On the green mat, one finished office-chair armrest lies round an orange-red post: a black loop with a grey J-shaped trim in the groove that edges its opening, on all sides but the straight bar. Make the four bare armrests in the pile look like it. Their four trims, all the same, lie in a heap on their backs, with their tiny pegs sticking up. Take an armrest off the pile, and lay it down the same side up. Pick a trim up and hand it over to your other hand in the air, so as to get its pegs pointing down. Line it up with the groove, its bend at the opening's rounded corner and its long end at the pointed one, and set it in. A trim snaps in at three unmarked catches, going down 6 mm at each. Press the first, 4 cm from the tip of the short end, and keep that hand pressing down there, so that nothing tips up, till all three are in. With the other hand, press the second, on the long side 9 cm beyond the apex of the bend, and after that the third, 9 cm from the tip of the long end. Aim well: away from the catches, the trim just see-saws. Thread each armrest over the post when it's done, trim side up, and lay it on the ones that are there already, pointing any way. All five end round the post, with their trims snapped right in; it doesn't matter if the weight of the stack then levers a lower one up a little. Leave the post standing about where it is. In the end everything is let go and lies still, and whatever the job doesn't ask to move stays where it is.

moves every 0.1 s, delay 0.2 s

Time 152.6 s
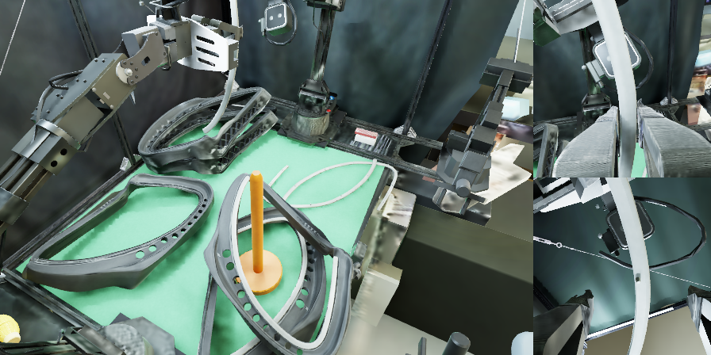C543 R488524401457493410585464462059 L489545394558504581581503442011

R502514526496502486500 L481539490487500511490
R500512517497501490500 L487533495490500509490
R498513514497502489500 L487535496489500509490
R495516514496502485500 L486540497487500511490
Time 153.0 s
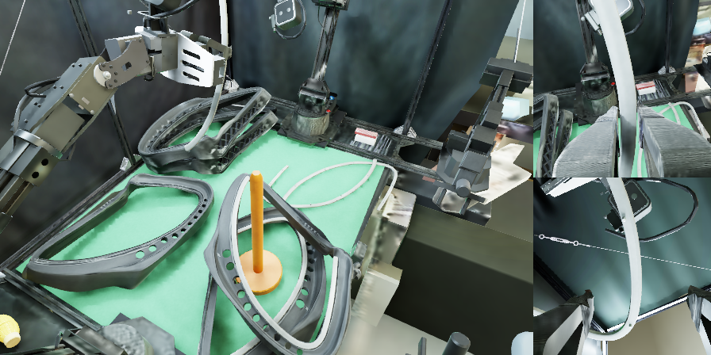C543 R489525411455494411580452463059 L484554390557519580580505441011

R496514513496502486500 L487538497488500510490
R495516514497502486500 L486540497488501510490
R494518514496502484500 L484543496486501511490
R494517512496502485500 L485538497487501510490
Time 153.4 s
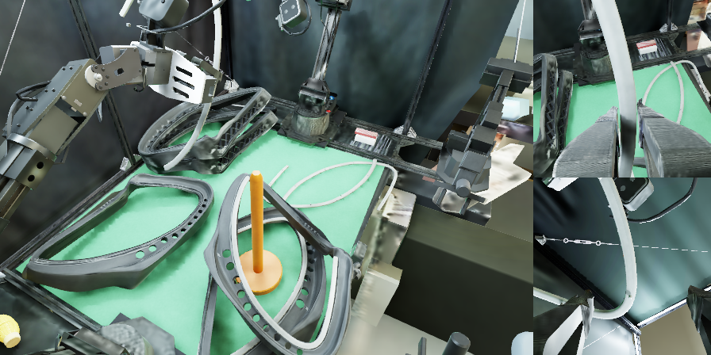C543 R488528416452496413570438464060 L480564388555535576579507439011

R494517511496502485500 L484539497487501511490
R493519511496502484500 L484544496486501511490
R493518510496502486500 L485540497487501510490
R492519508495502485500 L484542497487501510490
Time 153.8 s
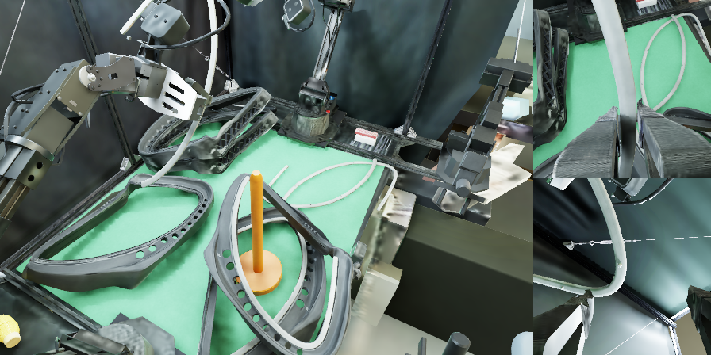C543 R486531422448499414556424467060 L473576386550553568577509437011

R491521507495502484500 L482544496486501511490
R492519506495502485500 L483542497486501510490
R492520505495502484500 L482541496486502510490
R491522504495503483500 L480544496485502510490
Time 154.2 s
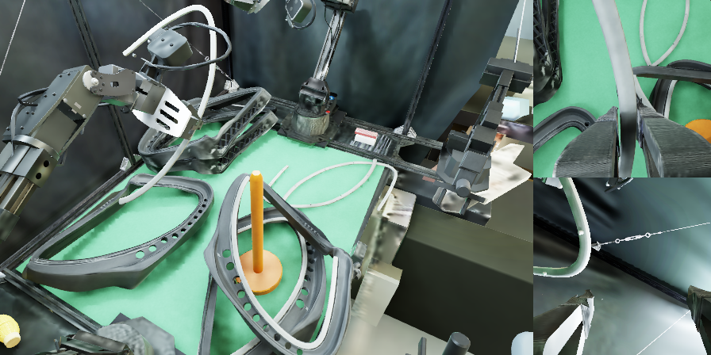C543 R483535426446501416542414472060 L468588384544568559574509434011

R491521504495503485500 L482541496486501509490
R491521504496503486500 L481541496487501509490
R490521505495503485500 L480542494486502510490
R491521504495502485500 L481540494486502510490
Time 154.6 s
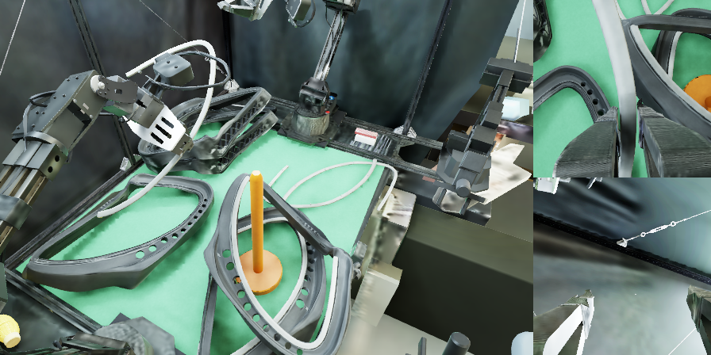C543 R480539428443504418528407476060 L463598383538578549572508431011

R490522503495502484500 L480541494486502510490
R490522503494503483500 L479543493486502510490
R491521503494503484500 L480540493486502509490
R492522503494503485500 L480540493486502509490
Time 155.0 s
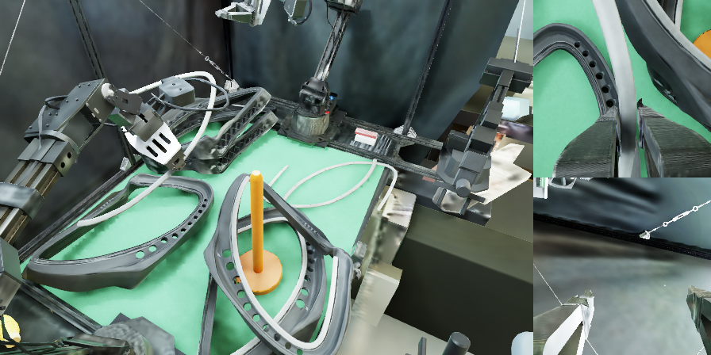C543 R477543431441507420511402483060 L456610382529589536569506428011

R491523503493503484500 L479542493485502509490
R491523502494502485500 L479540492486502509490
R491522501493503485500 L478539491486502509490
R490523501492503484500 L477541491485502509490
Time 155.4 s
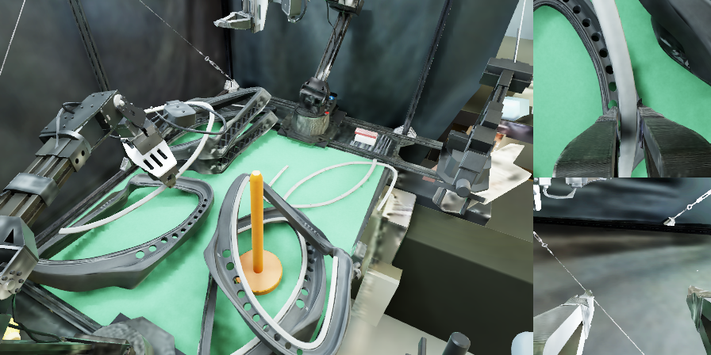C543 R474549433439511421494401491060 L449623380519596520566503425011

R491523500493503485500 L479539491486502509490
R490524501493503484500 L479540490486502509490
R490525500493503484500 L479541490486503509490
R490524500493503485500 L479538490486502509490
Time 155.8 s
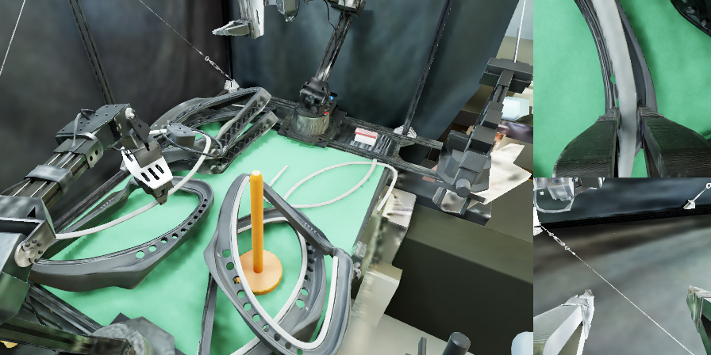C543 R471553434438513422480402500060 L443634379510599507563499423011

R489527500492504483500 L480539490487502508490
R487530500491504481500 L481541489488502507490
R490525499494503484500 L486531491491501505490
R489525500493503483500 L489526491494500504490
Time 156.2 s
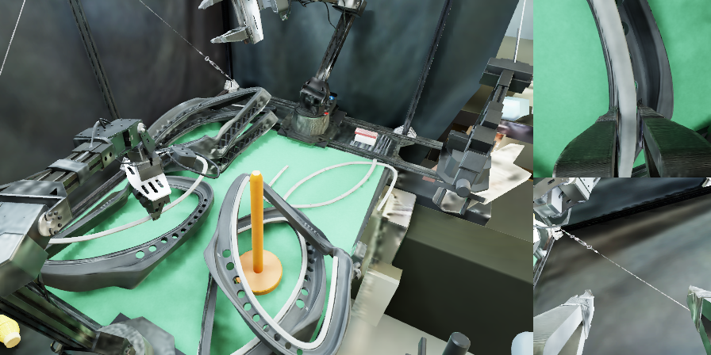C543 R468559436437516424464407510060 L437646377501600493561494421011

R489529500491504481500 L492524491495500503490
R486533501489505478500 L494520491496500502490
R486534500489505478500 L496514492497500501490
R485534500489506478500 L497509493
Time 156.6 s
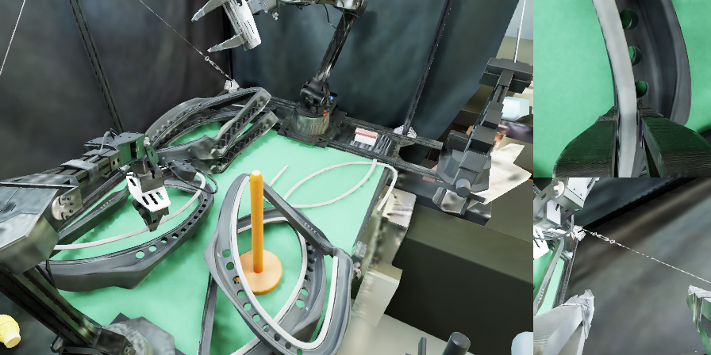C543 R464565437437520425449417521060 L435653377497599489561493421011

R486534500489506478500 L498506494
R486533500488506478500 L498505493
R486532500488506479500 L498504493
R486533501488506478500 L498504493
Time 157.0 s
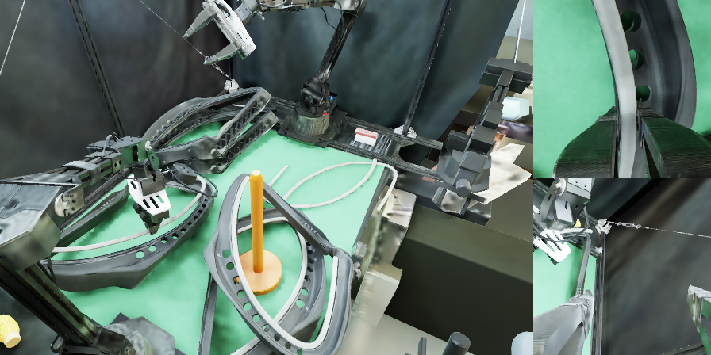C543 R459573438437524427434434536060 L434655377497599489560493421011

R487532500488506478500 L498504493
R487531501488506478500 L498503495
R487532501489505478500 L498502497
R488532501489505478500 L499501498
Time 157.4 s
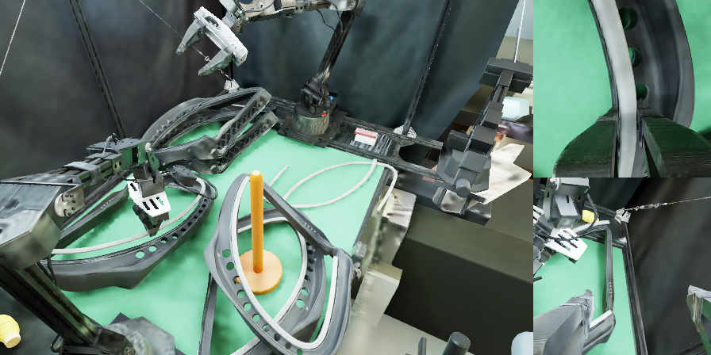C543 R454581439437528428424457549060 L434655375497599488561492421011

R488531502488505477500
R489531501488505477500
R488531501489505477500
R493522500492503484500
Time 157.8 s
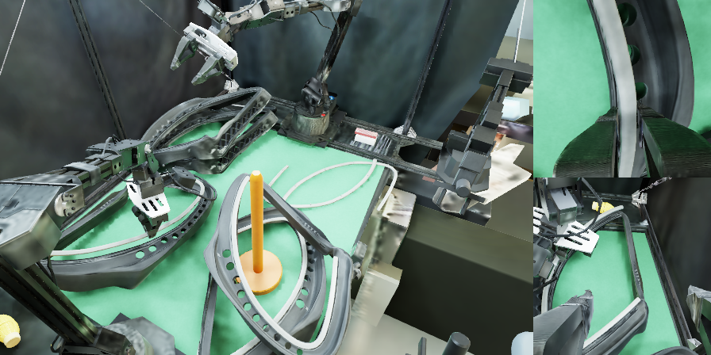C543 R449590440440533427420482558060 L434656375497599487561492421011

R494518499493502486500
R494516500493503487500
R494517500493503486500
R496511500494502491500
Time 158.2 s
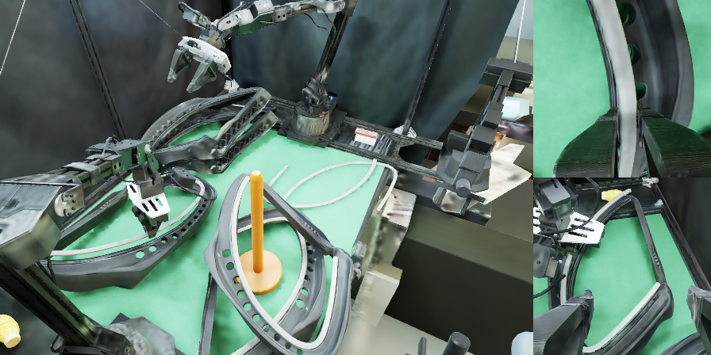C543 R446596441443537427421501562060 L434656375497599487561492421011

R497509499495501492500
R497508498495501492500
R497510498496501491500
R496509499495502492500
